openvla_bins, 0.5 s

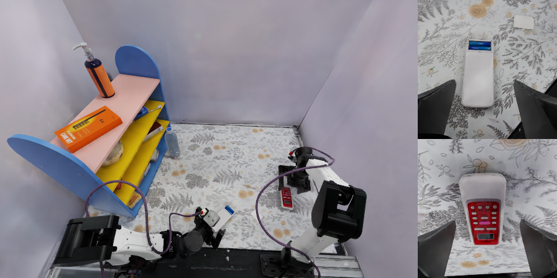R 389 243 866, 1 50 86, 98 15 -10, 83. L 33 346 737, 70 -28 66, 69 51 -52, 78. Camera 859, 1 -64 -77

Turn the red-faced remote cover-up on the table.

126 136 135 126 128 128 255 128 128 128 128 128 128 236
